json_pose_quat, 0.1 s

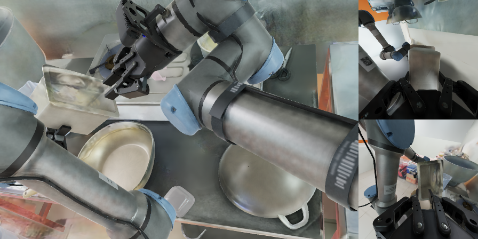R 340 310 448, -31 83 -46, 90 41 13, 30. L 311 451 397, 38 -81 45, 86 49 15, 77. Camera 11 -23 843, 51 34 -79, 20 -94 -27
{"right": {"position": [0.340, 0.310, 0.448], "rotation": [0.404, -0.434, -0.735, -0.329], "gripper": 0.030}, "left": {"position": [0.311, 0.451, 0.397], "rotation": [0.755, 0.315, 0.416, -0.396], "gripper": 0.077}}

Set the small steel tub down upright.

{"right": {"position": [0.322, 0.328, 0.445], "rotation": [0.419, -0.396, -0.747, -0.332]}, "left": {"rotation": [0.755, 0.316, 0.416, -0.395], "gripper": 0.037}}
